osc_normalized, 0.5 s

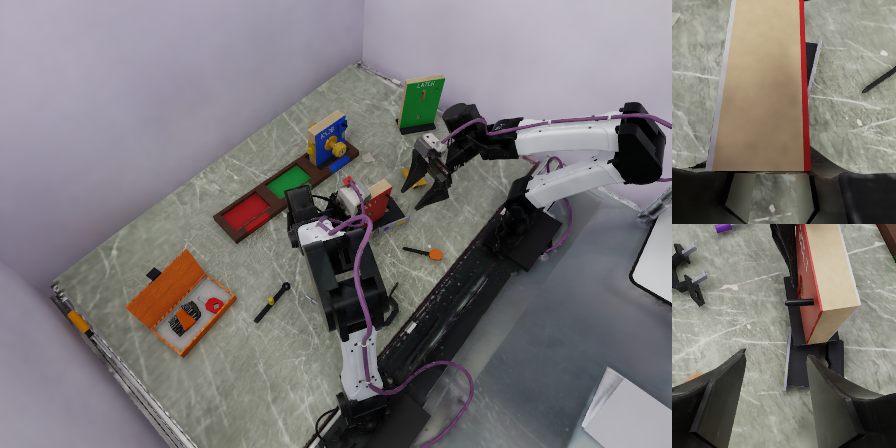R 213 -120 134, 28 89 -37, 95 -30 0, 55. L 290 -13 76, -14 -91 -39, -98 18 -4, 30. Camera -47 446 939, 36 -41 -84, -75 -67 0

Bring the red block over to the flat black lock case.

[0.000, 0.000, 0.000, 0.000, 0.000, 0.000, -0.20, -0.099, -0.046, -0.051, 0.021, 0.054, -0.066, 1.00]
